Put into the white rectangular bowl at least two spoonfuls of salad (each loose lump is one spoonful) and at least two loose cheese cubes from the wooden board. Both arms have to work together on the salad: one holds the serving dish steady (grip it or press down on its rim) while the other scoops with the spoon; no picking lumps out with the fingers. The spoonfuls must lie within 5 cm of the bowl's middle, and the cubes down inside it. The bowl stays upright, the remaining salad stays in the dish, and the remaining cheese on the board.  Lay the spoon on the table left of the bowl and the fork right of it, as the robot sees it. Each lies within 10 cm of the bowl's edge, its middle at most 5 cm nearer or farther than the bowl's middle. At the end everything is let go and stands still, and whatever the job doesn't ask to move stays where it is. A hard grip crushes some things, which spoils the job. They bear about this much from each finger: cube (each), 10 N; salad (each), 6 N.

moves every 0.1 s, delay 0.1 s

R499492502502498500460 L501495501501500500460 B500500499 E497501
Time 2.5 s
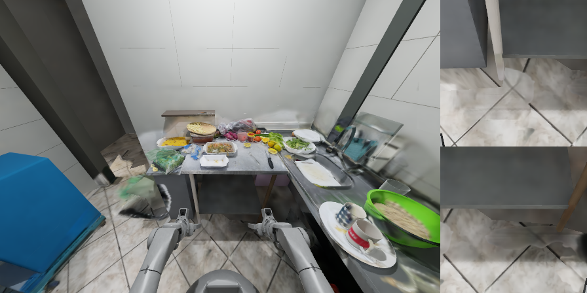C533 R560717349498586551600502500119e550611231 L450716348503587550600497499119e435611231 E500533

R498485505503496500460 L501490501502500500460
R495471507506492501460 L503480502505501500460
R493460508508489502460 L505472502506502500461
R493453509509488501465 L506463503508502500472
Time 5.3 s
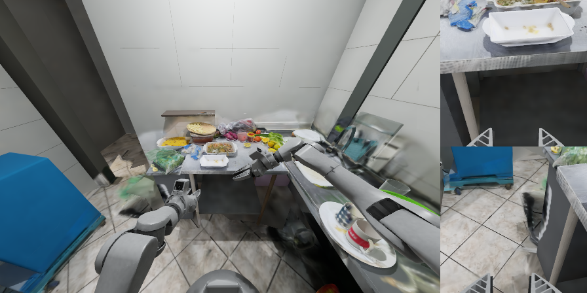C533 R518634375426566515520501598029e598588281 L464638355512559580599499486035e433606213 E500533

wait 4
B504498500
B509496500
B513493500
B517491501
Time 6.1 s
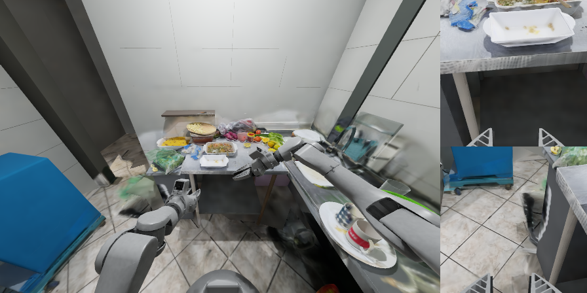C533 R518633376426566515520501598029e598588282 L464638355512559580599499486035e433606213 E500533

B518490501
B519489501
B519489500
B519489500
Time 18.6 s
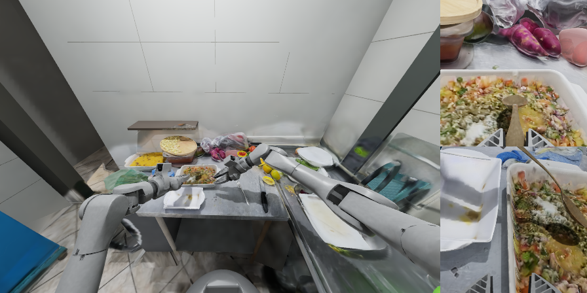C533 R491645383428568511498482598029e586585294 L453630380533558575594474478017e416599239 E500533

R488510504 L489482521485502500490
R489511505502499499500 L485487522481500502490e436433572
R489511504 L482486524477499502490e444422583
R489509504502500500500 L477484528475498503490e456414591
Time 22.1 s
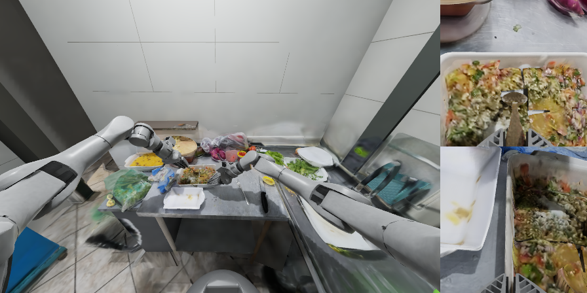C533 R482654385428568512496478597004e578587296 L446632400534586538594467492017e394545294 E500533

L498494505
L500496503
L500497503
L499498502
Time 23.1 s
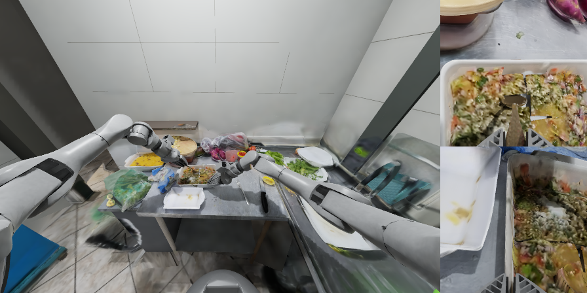C533 R482654385428568512496478597004e578587296 L445631401533586539594467492017e393543293 E500533

L499503496505500500490
L498509491508500500490
L496513487510501501490
L496516484511501501490
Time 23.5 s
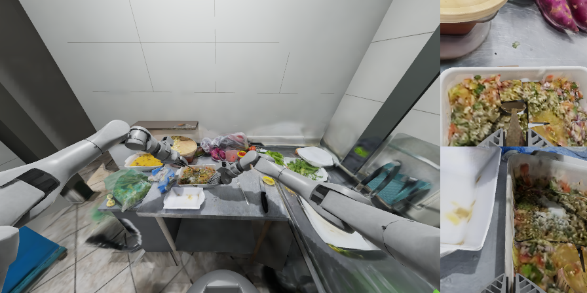C533 R482654385428568512496478597004e578587296 L446631400534580549594468488017e388545284 E500533

L496517484511500501490
L497519483510500501490
L498519483510500501490
L498518484511500501490
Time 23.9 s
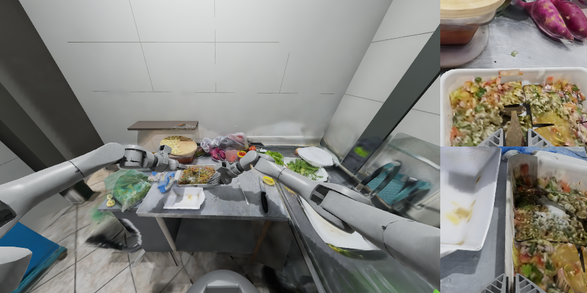C533 R482654385428568512496478597004e578587296 L445635396534572561594470483017e383546272 E500533

L498518485511500501490
L499519486511500501490
L500518487511501501490
L501520487510501501490e501521482
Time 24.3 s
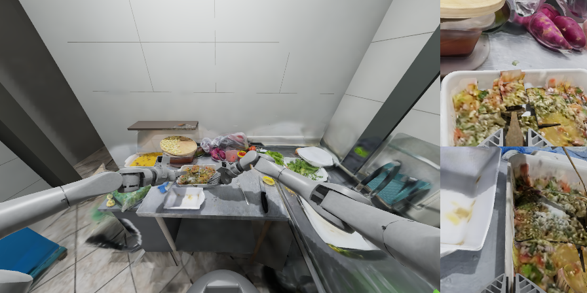C533 R482654385428568512496478597004e578587296 L445639393533560573594475478017e381547264 E500533

L501520488510500500490e503528481
L502526485509500499490
L502524488509500500490
L501518491508500500490
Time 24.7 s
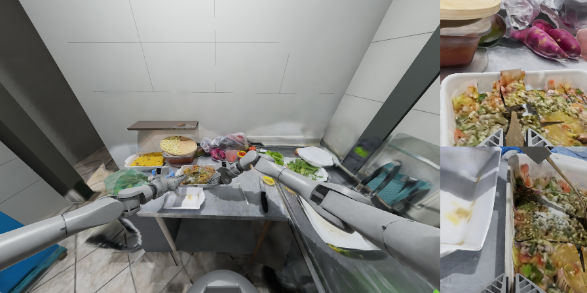C533 R482654385428568512496478597004e578587296 L445645390532547582595481474017e382556258 E500533

L501515493507500500490
L500513493508500500490e509526488
L501512493508500500490e510527488
L501512493509500500490
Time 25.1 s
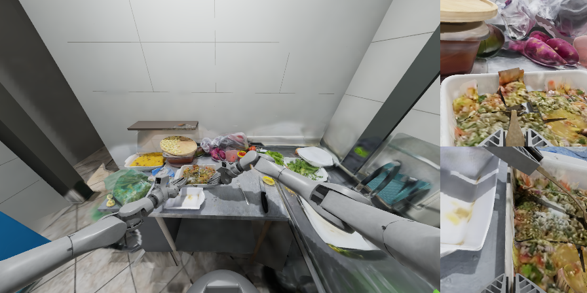C533 R482654385428568512496478597004e578587296 L445649389532536588595485471017e385566255 E500533

L501510495510500500490
L501506498509500500490
L501501500507500500490
L501497501507500500490
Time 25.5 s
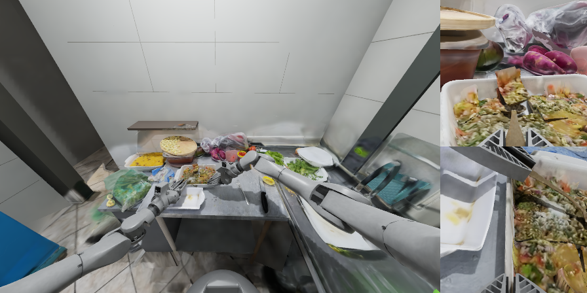C533 R482654385428568512496478597004e578587296 L444651388532524592595490470017e390576252 E500533

L502495501507500500490
L502495498507500500490
L503495496508501500490
L503496491508501500490
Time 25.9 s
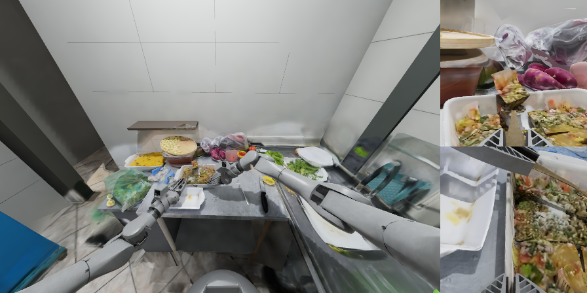C533 R482654385428568512496478597004e578587296 L444648388532514594595493469017e394580252 E500533

L502495489507500500490
L502498490504500500490
L503501492
L502502495
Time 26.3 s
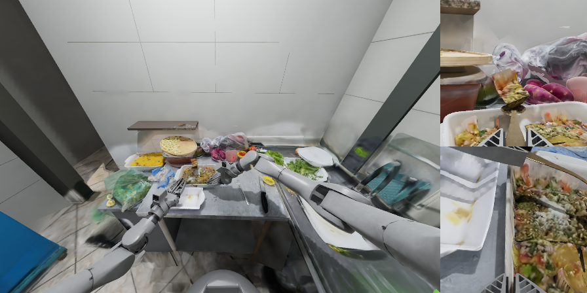C533 R482654385428568512496478597004e578587296 L444645385531506595595496469017e396584251 E500533

L502502497
L502502498
L502502499
L502502499
L501502499
L501502499
L501502499
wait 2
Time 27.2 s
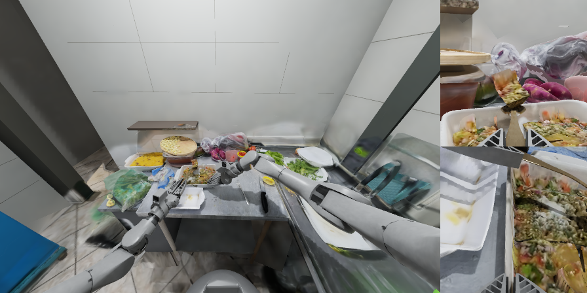C533 R482654385428568512496478597004e578587296 L445646384532506595595496469017e396584250 E500533

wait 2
L500500497501500500490
L500500493
L500498486502498500490
L499497480503497500490
L499497471504496499490
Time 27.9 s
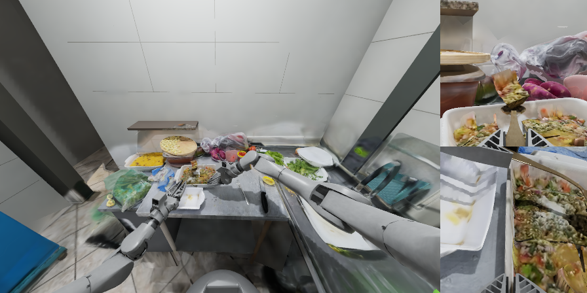C533 R482654385428568512496478597004e578587296 L445646380530504595595497470017e397585248 E500533

L499497465504495498490
L499498461504495498490
L499497460504495498490
L501500459503493498490
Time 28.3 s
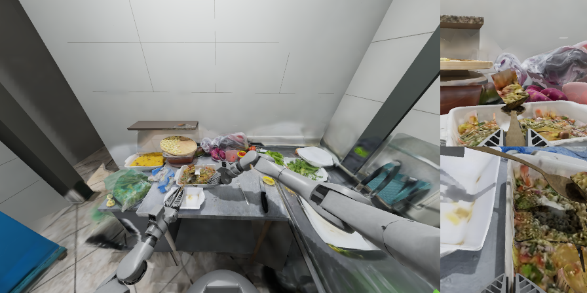C533 R482654385428568512496478597004e578587296 L446645366525498597597497475017e399587239 E500533

L503501459502492499490e514509467
L508502458501492498490
L511505455500491498490
L513505456499490498490
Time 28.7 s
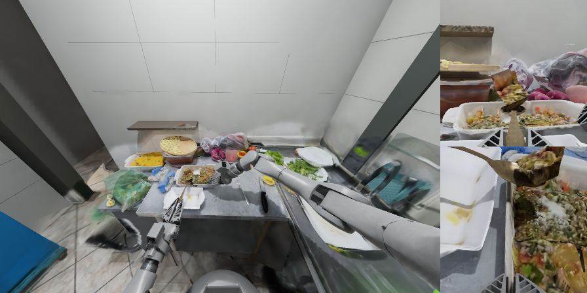C533 R482654385428568512496478597004e578587296 L449646349515495599599498485017e404590227 E500533

L513505458498489498490
L512507462496490498490
L509508466495492497490
L506506471494493497490
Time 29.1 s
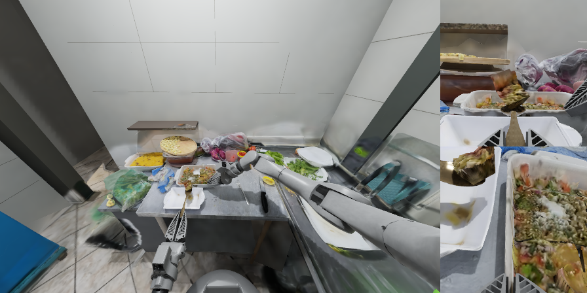C533 R482654385428568512496478597004e578587296 L456648331501499600600495499017e413592213 E500533

L505506474494494497490e510493473
L503504479493496497490
L501502483491496497490
L498496490489498496490
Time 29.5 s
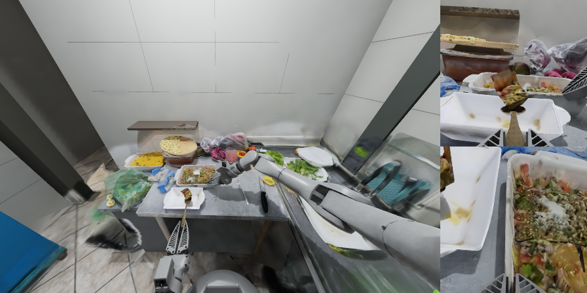C533 R482654385428568512496478597004e578587296 L458650323496507600599491505017e415589204 E500533

L496491494488499495490
L497486498487500495490
L498484500486500494490
L498482502486501494490
